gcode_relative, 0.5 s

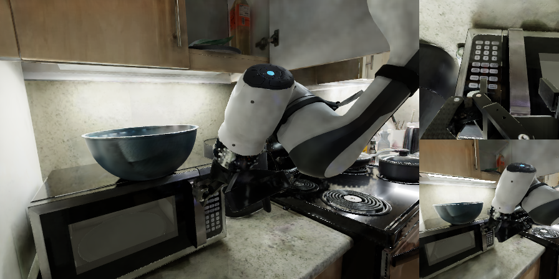R 559 195 230, 61 -13 -78, 11 99 -8, 66. Camera 163 485 455, 80 -58 -15, -59 -81 -5

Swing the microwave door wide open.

G91 G1 X4.5 Y1.8 Z0.3 A0.6 B-0.8 C0.0 S65.8
